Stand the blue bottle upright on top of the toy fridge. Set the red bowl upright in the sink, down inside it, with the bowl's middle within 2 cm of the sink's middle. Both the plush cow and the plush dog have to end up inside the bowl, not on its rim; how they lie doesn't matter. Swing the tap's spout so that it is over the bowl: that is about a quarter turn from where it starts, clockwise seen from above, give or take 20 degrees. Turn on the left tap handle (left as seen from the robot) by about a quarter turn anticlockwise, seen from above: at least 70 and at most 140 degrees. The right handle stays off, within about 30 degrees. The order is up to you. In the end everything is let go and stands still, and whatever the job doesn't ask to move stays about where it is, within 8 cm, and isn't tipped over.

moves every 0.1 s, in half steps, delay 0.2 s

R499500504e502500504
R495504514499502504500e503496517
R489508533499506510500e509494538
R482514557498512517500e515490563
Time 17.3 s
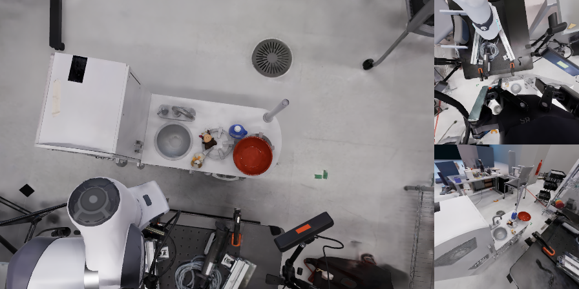C585 R450705221495597476404502527088e463614121

R478520583497518524500e521488593
R476530609495522528500e525490624
R478542632493528531500e527496650
R485560649491534530500e525506673
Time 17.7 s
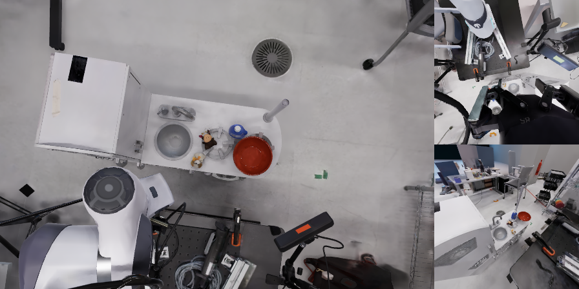C585 R449708227487596476406495532088e465613127

R497580666490540529500e522520692
R510602678488544525500e518536705
R526626684487550520500e511556712
R545652686488552513500e506578715
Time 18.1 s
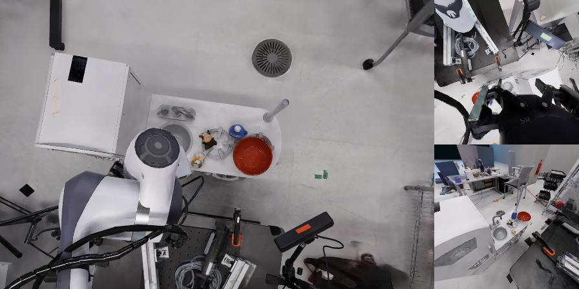C585 R448717245468592478414482547088e468614147

R565676683487554505500e497600712
R585696674487554496500e490620706
R562644628491540495500e489596648
R573654619493538490500e483610637
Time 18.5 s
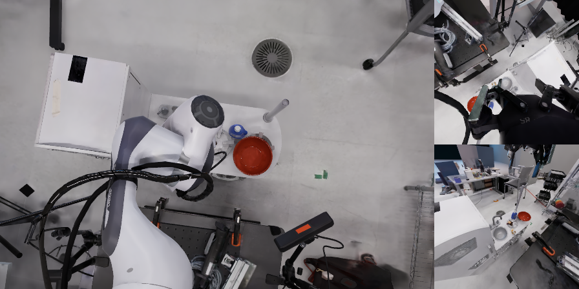C585 R456739268456589484431478569088e470622174

R589664613495540485500e478622627
R615686612496544477500e474644628
R636708601496542469500e470666627
R644716589497536465500e468682617
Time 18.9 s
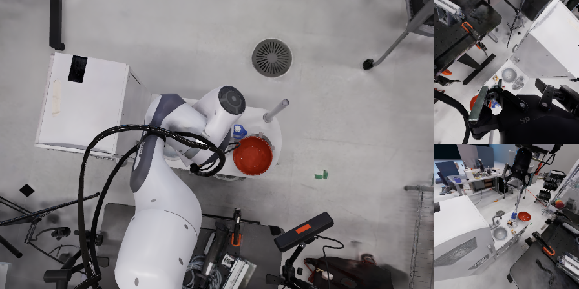C585 R468764283458590490445484582088e468638194

R642708577498530460500e466688599
R634690567501524460500e466684581
R623666559503518459500e468676561
R608644551506512462500e471664544
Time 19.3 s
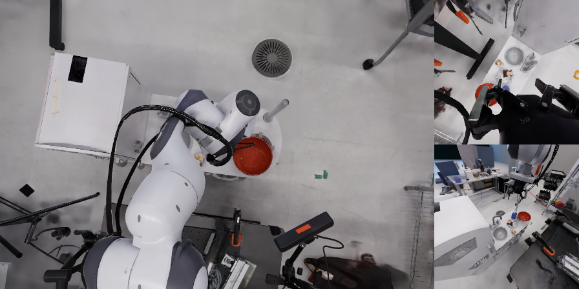C585 R490794291471596495459493591088e465659209

R594622546506508464500e476650529
R578602539504506469500e480632519
R564582537505504474500e485612510
R548560534505502480500e490590505
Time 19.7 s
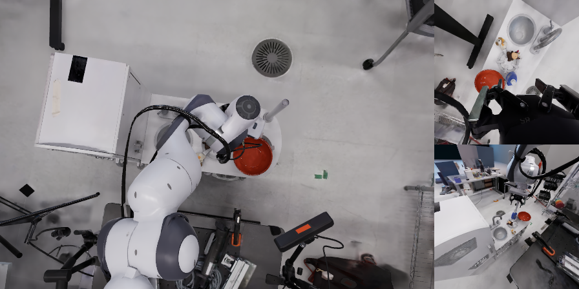C585 R506816295489599497464498593088e461680216

R532540530505502486500e494564503
R518520528504502490500e497540500
R508508524503502494500
R504500523
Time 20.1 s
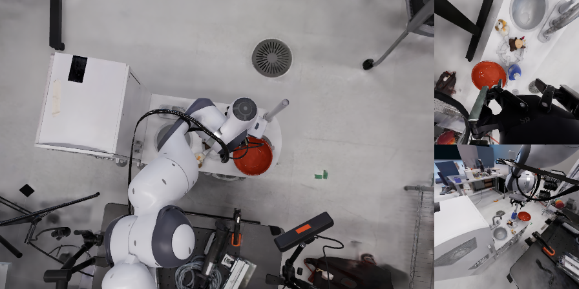C585 R513825296498600498464501593088e459692217

R502496518
R503498514
R502498513
R502500510
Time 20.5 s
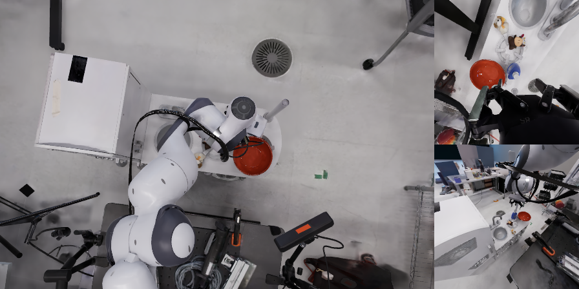C585 R514826298500600499464501593088e459694217

R500502506
hold
hold
hold
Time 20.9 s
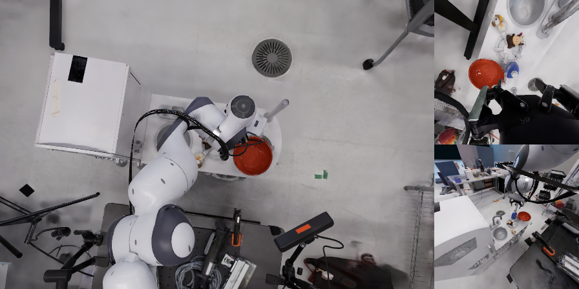C585 R514826299500600499465501594088e459695217

hold
hold
hold
R504512504501500501481
R509526511503500500481
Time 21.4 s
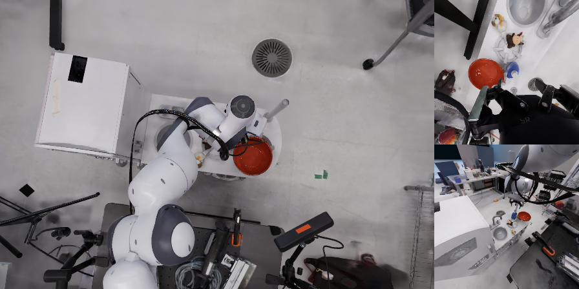C585 R514826299501600499465501594088e459695217

R516550512503500500467
R522570512503500500478
R519580509503500500486
R514584508
